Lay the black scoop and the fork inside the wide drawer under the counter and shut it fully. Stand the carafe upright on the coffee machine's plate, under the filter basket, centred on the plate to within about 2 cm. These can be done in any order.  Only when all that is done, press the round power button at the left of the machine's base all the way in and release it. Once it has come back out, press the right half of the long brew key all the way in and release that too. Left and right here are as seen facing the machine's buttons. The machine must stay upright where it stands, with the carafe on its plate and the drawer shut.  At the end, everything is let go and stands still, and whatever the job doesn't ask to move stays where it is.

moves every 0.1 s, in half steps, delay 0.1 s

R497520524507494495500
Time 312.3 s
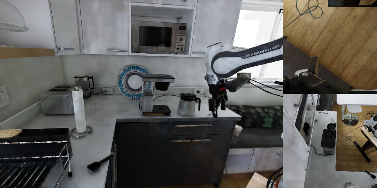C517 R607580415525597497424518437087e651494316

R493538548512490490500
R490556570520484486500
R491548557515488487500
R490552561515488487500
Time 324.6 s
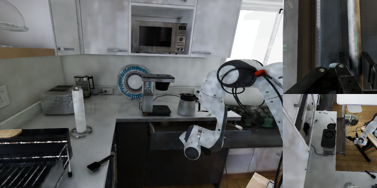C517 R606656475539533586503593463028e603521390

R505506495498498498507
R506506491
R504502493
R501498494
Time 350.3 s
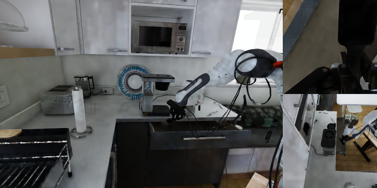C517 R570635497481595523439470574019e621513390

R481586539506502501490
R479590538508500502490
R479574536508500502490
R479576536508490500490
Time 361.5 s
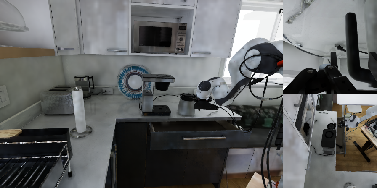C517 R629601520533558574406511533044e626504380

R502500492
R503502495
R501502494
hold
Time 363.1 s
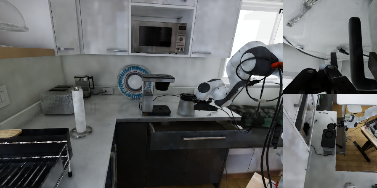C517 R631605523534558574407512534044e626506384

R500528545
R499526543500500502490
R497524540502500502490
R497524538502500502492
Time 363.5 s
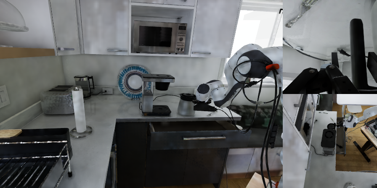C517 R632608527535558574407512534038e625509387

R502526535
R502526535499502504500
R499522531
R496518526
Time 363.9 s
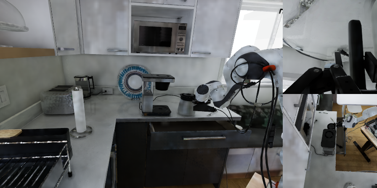C517 R633609529535558574407512535034e625511389

R495516523
R493514521
R494514519
R494514519
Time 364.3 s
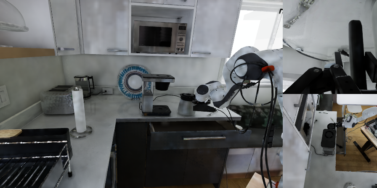C517 R633610530535558573407511536034e625512390

R494514517
R497510514
R498506508
hold
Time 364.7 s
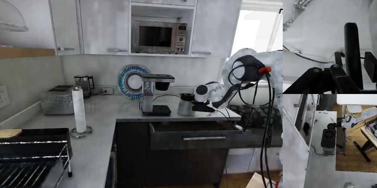C517 R633612532534559573407510536034e624513392

hold
R500494498
R500496498
R500496498
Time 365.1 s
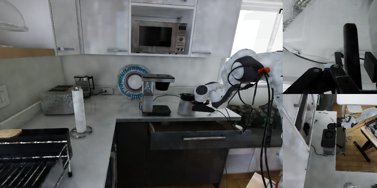C517 R632612532534559573407511535034e624514393

R500496498
R500496498
R500496498
R501496496
R501496496
R504496499502510498490
R506494501502520498490
R506494501503518497469
R502498500501514496476
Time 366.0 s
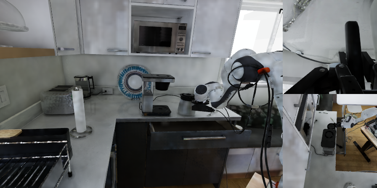C517 R633611533537559572408509539023e624514393

R500502498501508496478
R504502499501506496482
R504502499501506496482
R504502499501506496482
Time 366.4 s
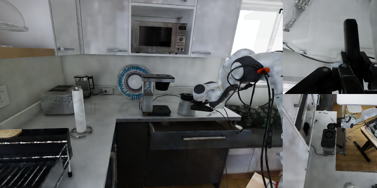C517 R633611533538559571409509541018e623514392

R504502499501504496490
R504502499
R504502499
R504504499
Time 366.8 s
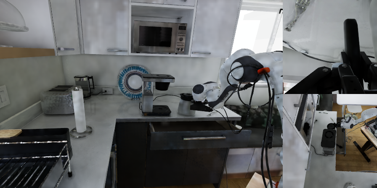C517 R633611533540558571410510543018e623514392

R504470499
R504438499
R504406499
R500376502500496500490
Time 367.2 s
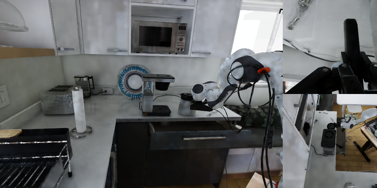C517 R634610533542558570411512543018e623513392

R491366512503482505490
R486366524505470507490
R484392533506458510490
R482418543506450510490
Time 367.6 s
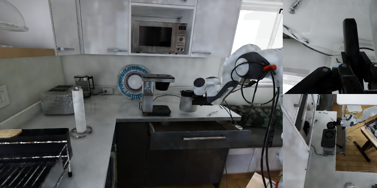C517 R634600534541558570409516539018e625511389

R481438549508446510490
R477448556508444510490
R472452559508446508490
R472454559510450508490
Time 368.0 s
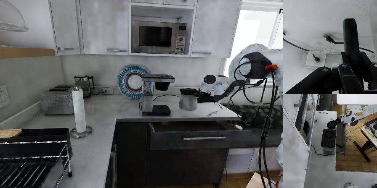C517 R634596538521561577402515515018e631511391

R471450557510456510490
R470446553512460511490
R473442549512466511490
R476438544513470513490
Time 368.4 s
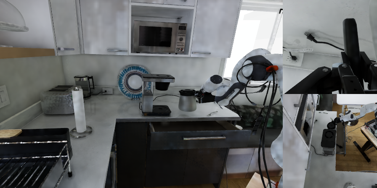C517 R633598543506563578401516496018e639515395

R478436542515472514490
R481434541515474514490
R483434541516474512490
R484436542516474512490
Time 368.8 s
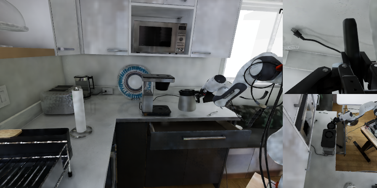C517 R631598546496563577402514483018e650518397

R486436544514476511490
R488438544514476511490
R487436548515474514490
R489436551515472514490
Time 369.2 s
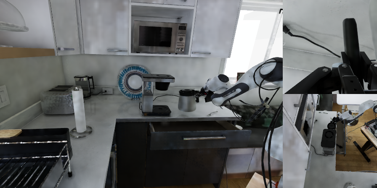C517 R630598548486564576405514471018e662524398

R488438553515472514490
R491438557515470516490
R486444562517466516490
R483450566517462516490
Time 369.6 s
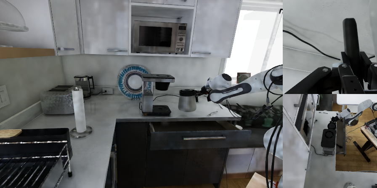C517 R628598551474565572411514456018e674534399

R487450559516474518490
R489458551516486518490
R487464540515498516490
R483464531513502513490
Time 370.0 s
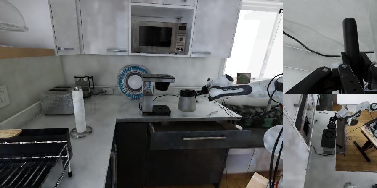C517 R626600556462563568418512443018e680547402

R478458526512502511490
R478452526512504509490
R480450526514504509490
R484452527514504509490
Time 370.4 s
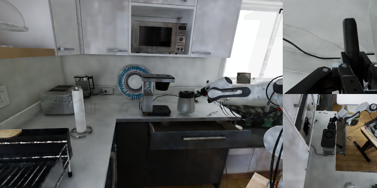C517 R624603556460563567419510442018e680550403

R488454528514506509490
R492450527515506507490
R494446527515506507490
R496440528515506507490
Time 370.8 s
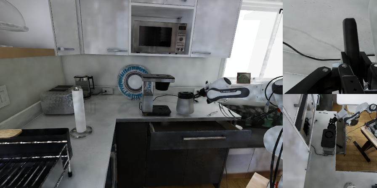C517 R623605556459563566420510441018e679551404

R498438528515506507490
R498438528515506507490
R496440528515506507490
R495446523513506507490
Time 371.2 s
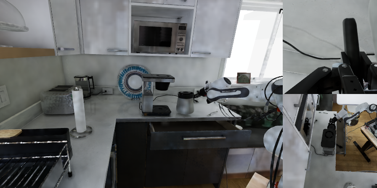C517 R623603557460562567419510442018e679551404

R495458515509506506490
R497474505505504505490
R500488500
R503496497
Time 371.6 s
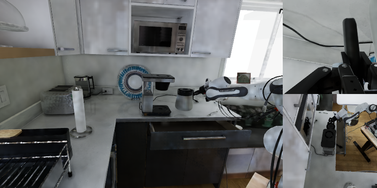C517 R622598560459557571418511444018e678551405

R505502495
R503502495
R503504495
R503504495
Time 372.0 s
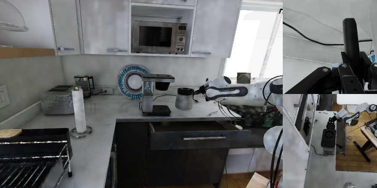C517 R622597560459557572418511444018e677551405

R503504495
R501504494
R499502494
R499502496
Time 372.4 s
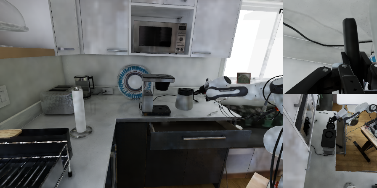C517 R622597560460557571418511445018e678550405

R499500496
hold
hold
hold
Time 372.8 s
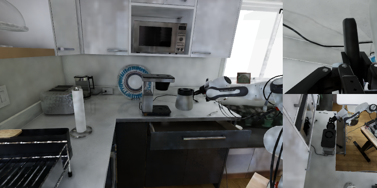C517 R622598559459557571418511444018e678550405

hold
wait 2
R475500501
R451500499
R431502499
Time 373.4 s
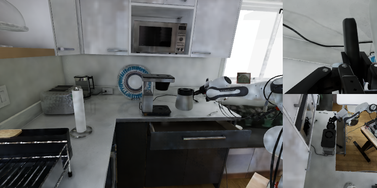C517 R621597559459557571418511444018e677550405

R418502500
R416502501
R421502503
R429504505
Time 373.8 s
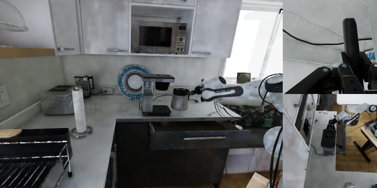C517 R610598558458557571418509444018e672548407

R436506504
R437508506
R437508506
R439506509
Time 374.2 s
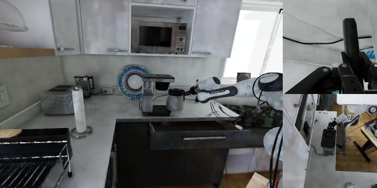C517 R599599557458557570418509444018e666545409

R438502511
R438502511
R438502511
R438502511
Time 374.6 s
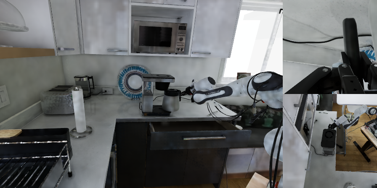C517 R590600556458557570418509444018e660544410

R438502511
R438502511
R438502511
R442504512
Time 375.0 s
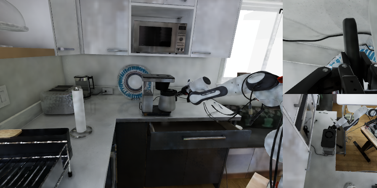C517 R582600556458558570418509444018e654543411

R448502511
R464502512
R469502511
R475504513
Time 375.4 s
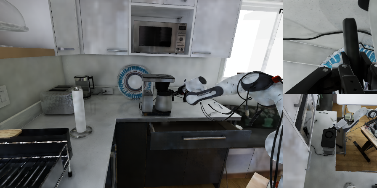C517 R575600555458558570418509444018e649543412

R473506510
R475506511
R475506509
R474506508
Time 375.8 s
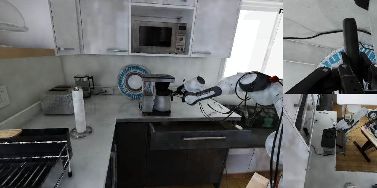C517 R572600556459558571417509444018e647543412

R474508508
R474508508
R479508510
R483506511
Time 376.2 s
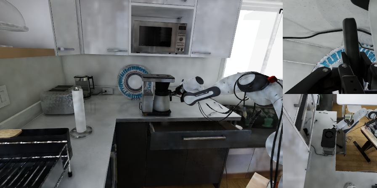C517 R570600555459558571417509444018e645543413

R490506510
R492508510
R492508508
R490508508
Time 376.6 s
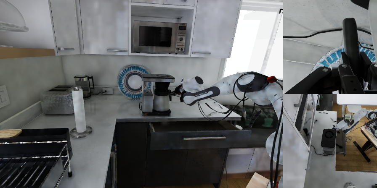C517 R570600556459557571417509445018e645543413

R490508508
R490508506
R494508507
R499508506
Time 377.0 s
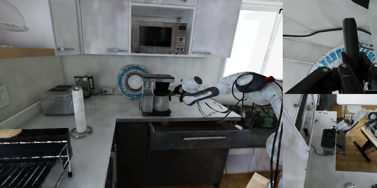C517 R568600556459557571418511444018e643544413

R501510504
R502510502
R500510500
R500510500
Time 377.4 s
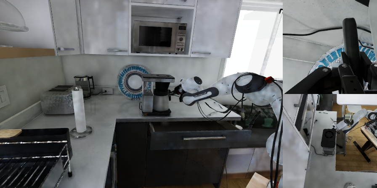C517 R568599557460557572417511445018e643544413

R500510498
R500510498
R498510498
R499510496
